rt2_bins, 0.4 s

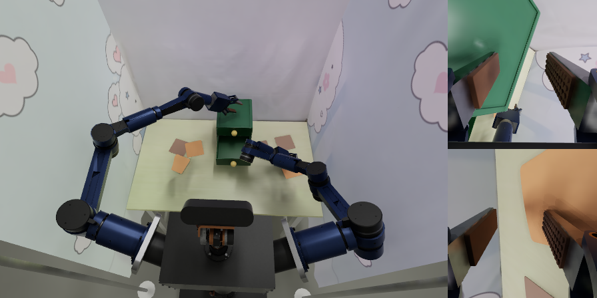R 501 -374 38, 4 -77 -64, -2 64 -77, 46. L 677 -47 287, 38 -66 -65, 32 -56 76, 45. Camera -187 -29 1282, 52 3 -85, 4 -100 -1

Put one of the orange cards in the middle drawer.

0 124 129 124 128 128 128 102 128 128 128 128 128 128 103
